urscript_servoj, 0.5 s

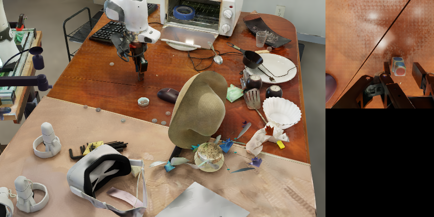R joints 35 47 -32 -119 54 152 -58, 549 -19 39, 1 0 -100, -33 94 -1, 40. Camera 560 -1400 1009, 5 76 -65, 100 -6 0
servoj([0.6078, 0.8116, -0.5653, -2.0809, 0.9353, 2.6516, -1.0087])
rq_move(140)

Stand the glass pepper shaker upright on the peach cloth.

servoj([0.7654, 0.6868, -0.6574, -2.1793, 0.8954, 2.6458, -0.9058])
rq_move(51)
